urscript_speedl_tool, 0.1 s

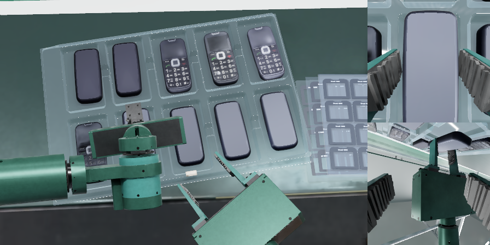R 32 920 293, -56 25 79, -76 21 -61, 72. L -85 998 401, -8 91 42, 98 0 18, 54. Camera 1051, 0 92 39, 100 0 0

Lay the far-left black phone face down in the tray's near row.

speedl(in_tool([0.000, 0.000, 0.000, 0.00, 0.00, 0.00]), a=5) # right
rq_move(27) # right
speedl(in_tool([-0.026, 0.016, 0.045, 0.00, 0.00, 0.00]), a=5) # left
rq_move(117) # left
